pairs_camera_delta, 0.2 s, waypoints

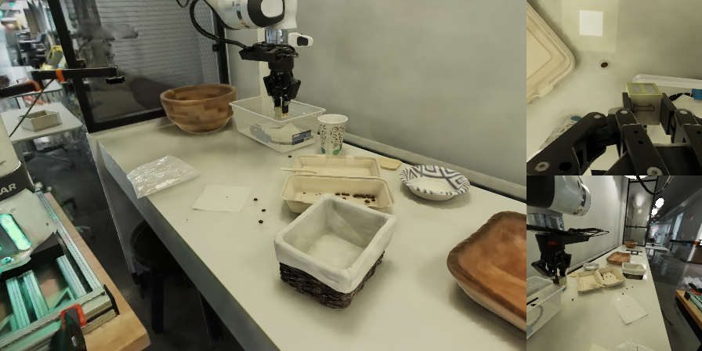R 55 -203 967, 4 90 44, -64 -31 70, 30. Camera 413, -5 -89 -45

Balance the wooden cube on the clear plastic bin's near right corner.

position x=-2 y=+6 z=+5 rotation rx=+1.2 ry=+0.2 rz=-0.4 grip=-29
